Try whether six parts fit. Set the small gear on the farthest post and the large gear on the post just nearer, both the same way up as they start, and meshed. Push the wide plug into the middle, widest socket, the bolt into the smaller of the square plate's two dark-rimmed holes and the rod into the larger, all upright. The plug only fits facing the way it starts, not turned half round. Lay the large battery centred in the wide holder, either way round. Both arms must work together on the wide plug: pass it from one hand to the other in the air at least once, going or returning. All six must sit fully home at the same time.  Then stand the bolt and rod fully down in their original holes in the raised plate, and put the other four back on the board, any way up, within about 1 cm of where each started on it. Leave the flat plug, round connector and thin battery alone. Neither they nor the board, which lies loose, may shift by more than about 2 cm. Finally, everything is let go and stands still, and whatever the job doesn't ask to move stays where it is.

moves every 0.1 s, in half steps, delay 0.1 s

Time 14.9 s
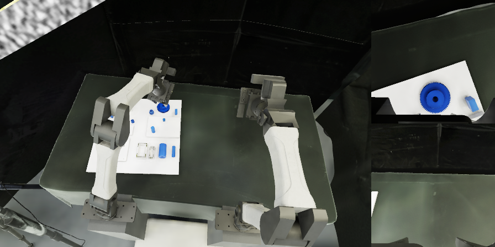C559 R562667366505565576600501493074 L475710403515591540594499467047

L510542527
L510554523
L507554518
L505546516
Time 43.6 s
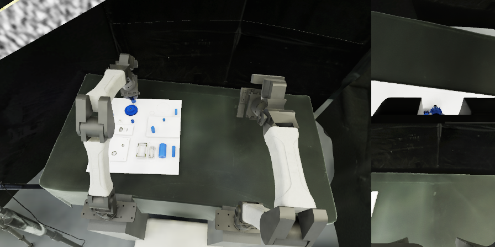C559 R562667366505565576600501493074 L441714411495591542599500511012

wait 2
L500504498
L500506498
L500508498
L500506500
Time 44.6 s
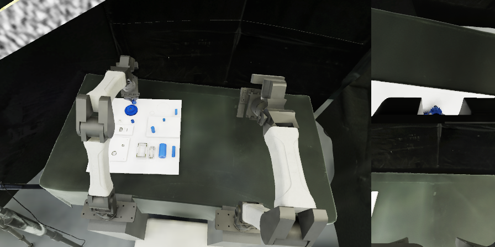C559 R562667366505565576600501493074 L441716411495591542599500511012

L500514500
L500514500
L500516502
L500512502
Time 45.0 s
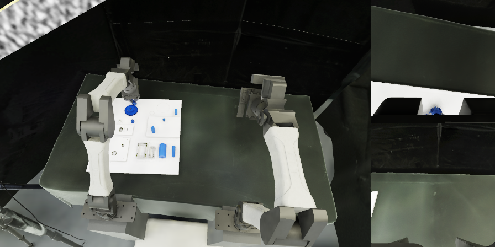C559 R562667366505565576600501493074 L441718411496591541599500511012

L500510502
L500508502
L502504500
L502504500
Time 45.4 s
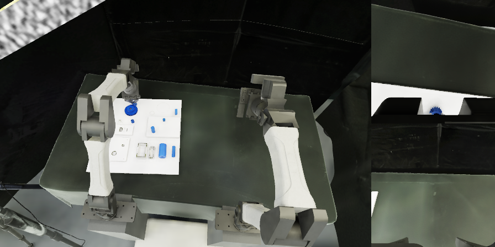C559 R562667366505565576600501493074 L441719411496591541599500511012

L500504500
L500504500
L500504500
L500504498
L500504498
L500500500
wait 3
L500500500500500500514
L500500500500500500514
L500500500500500500513
hold
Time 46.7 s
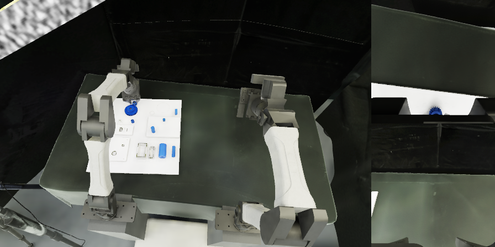C559 R562667366505565576600501493074 L441720411496591541599500511027

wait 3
L500482500
L500468500
L514440497
L528414494
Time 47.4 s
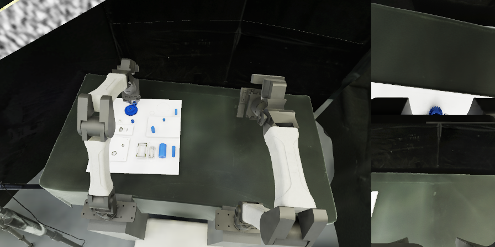C559 R562667366505565576600501493074 L441719410496591540599500511026

L569420483506502500500
L608438469508504501500
L635454453510506501500
L641462448510506501500
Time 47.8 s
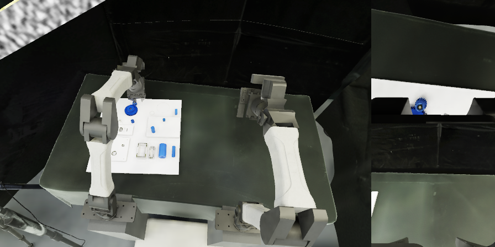C559 R562667366505565576600501493074 L451714408497591541600500508026

L629464457514500501500
L620460470518496501500
L611456478520494499500
L605454481520496499500
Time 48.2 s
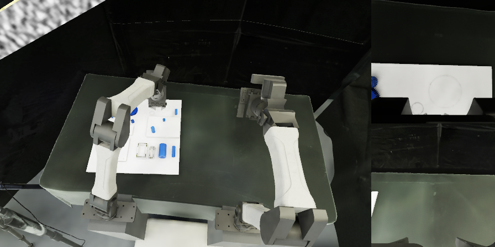C559 R562667366505565576600501493074 L474715398498591540600502502026

L587456486518494499500
L572456491518494497500
L550458501516492497500
L535460508514492497500
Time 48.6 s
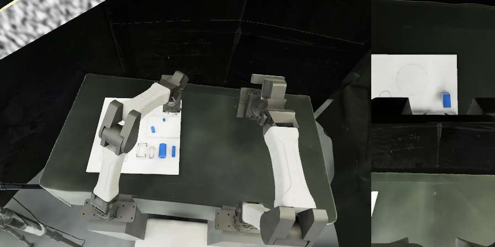C559 R562667366505565576600501493074 L489715393498590543600502500026

L519460515514494497500
L511464513512494497500
L507468512510496499500
L507470512508496499500
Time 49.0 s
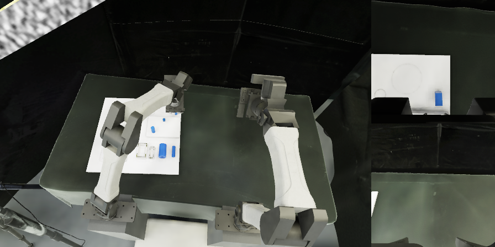C559 R562667366505565576600501493074 L491714393498589546600501502026

L507470510508498499500
L509470509508498497500
L506476506506498500500
L504480502
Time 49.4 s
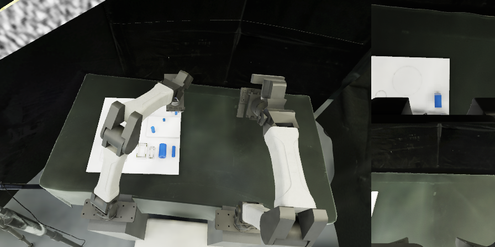C559 R562667366505565576600501493074 L492712394498588547600501503026

L502482502
L500488500
L498490498
L498492498
